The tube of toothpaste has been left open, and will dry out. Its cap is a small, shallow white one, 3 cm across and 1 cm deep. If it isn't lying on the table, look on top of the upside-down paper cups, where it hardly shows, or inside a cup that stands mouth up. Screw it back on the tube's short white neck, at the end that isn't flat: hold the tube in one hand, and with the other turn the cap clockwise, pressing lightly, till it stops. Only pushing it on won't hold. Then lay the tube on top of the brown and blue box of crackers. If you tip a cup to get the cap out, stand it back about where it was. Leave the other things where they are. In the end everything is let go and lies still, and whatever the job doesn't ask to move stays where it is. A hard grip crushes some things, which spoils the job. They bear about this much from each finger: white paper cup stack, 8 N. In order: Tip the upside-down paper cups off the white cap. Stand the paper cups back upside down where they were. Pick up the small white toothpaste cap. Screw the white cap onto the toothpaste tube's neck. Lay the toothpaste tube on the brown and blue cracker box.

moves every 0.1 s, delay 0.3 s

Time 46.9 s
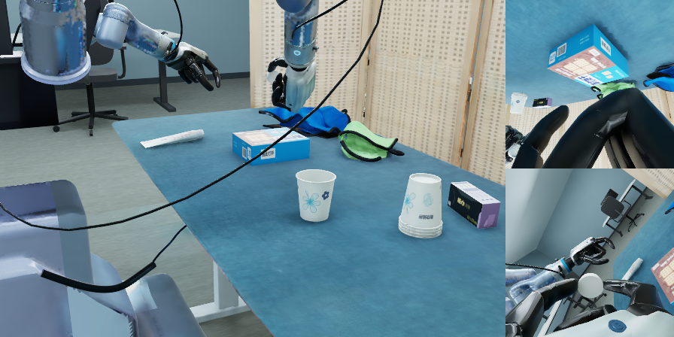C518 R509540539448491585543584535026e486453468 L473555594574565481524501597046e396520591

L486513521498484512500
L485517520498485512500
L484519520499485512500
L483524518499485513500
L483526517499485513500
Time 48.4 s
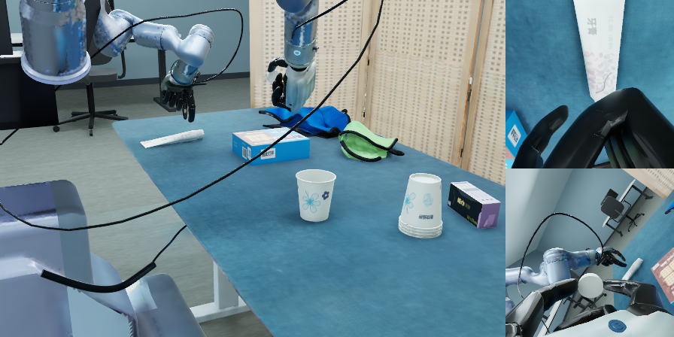C518 R509540539448491585543584535026e486453468 L453581617530595511459503591046e419518581

L497507502500497502500e511492501
L498504506501497503500
L497504506501497503500
L498503504
L499502501
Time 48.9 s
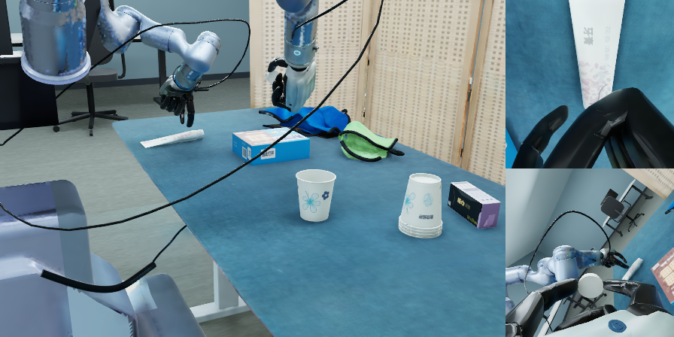C518 R509540539448491585543584535026e486453468 L451584618525596511454502589046e423516580

hold
hold
hold
hold
L500506500
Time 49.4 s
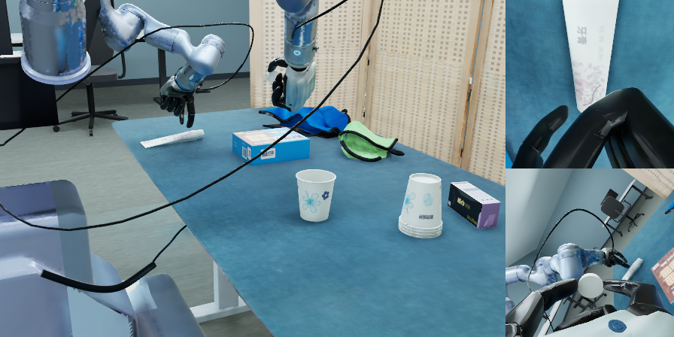C518 R509540539448491585543584535026e486453468 L451585619523597512452500588046e425515579

L500511500
L500514500
L500512500
L500510500
L500506500
L500506500e504496501
L500507500e505495501
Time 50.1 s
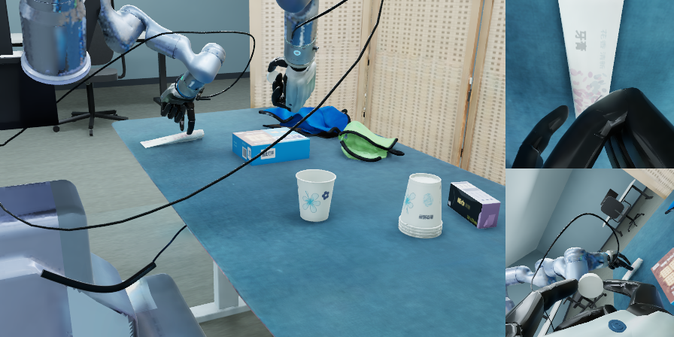C518 R509540539448491585543584535026e486453468 L451590619523597512452500588046e426516576

L501505504
L500502504
L500503501
L500504501
L500503500
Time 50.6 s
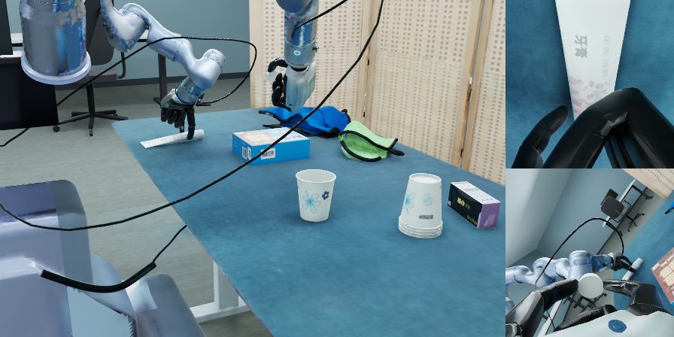C518 R509540539448491585543584535026e486453468 L451594619523597512452500588046e428515575

hold
L500500500500500500460
L500500501500500500460
L500500501500500500473
L500499501501500500475
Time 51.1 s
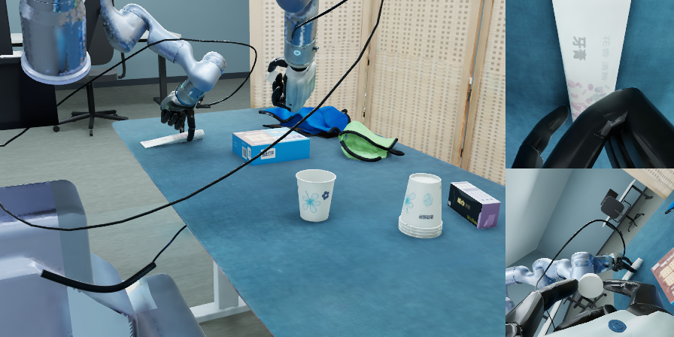C518 R509540539448491585543584535026e486453468 L451595619523597512452500588039e428515574

L500499501501500500475
L500499500500500500475
hold
hold
hold
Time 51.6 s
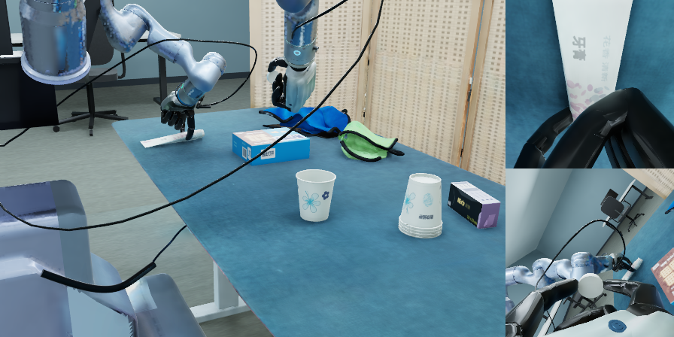C518 R509540539448491585543584535026e486453468 L451595619523597512452500588030e428515574

hold
R499499499501498498500 L500491500499501499490
R499497499502495495500 L500483499498503498490
R499494498503493492500 L503472497497505495490
R499492497503491490500 L505466493496507493490
R500494498503493493500 L505471494497506494490
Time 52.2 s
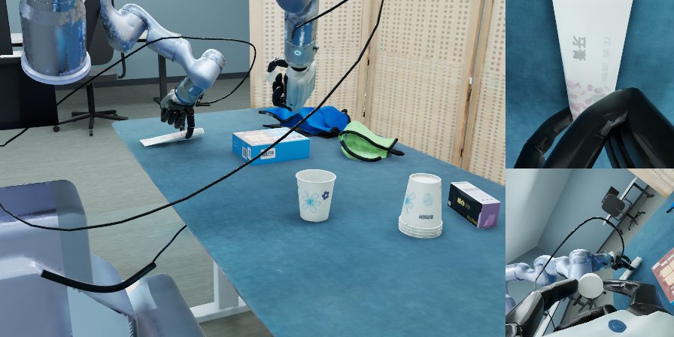C518 R509540539445492583544582536026e486453467 L451593619523597511453502588030e426515577

R500493497504491491500 L507479489495508493490e486488524
R498492496504488488500 L511482482493512491490e484488524
R499490496505488487500 L514480480493514489490
R498490496505488487500 L514481478492513489490
R499490496505488487500 L514483476491513489490
